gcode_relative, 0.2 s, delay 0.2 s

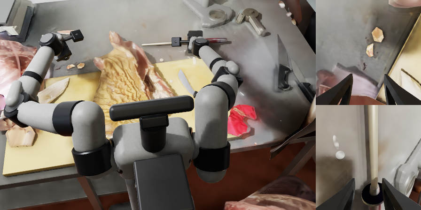R 691 -295 40, 68 -9 -72, 72 -10 69, 37. L 613 296 131, 41 -7 -91, -86 -36 -36, 43. Camera -364 48 1040, 58 -9 -81, -16 -99 0

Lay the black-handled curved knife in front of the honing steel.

T1 G91 G1 X-18.4 Y1.1 Z21.9 A0.6 B2.0 C-1.6 S42.0
T2 G91 G1 X0.0 Y0.0 Z0.0 A0.0 B0.0 C0.0 S44.2
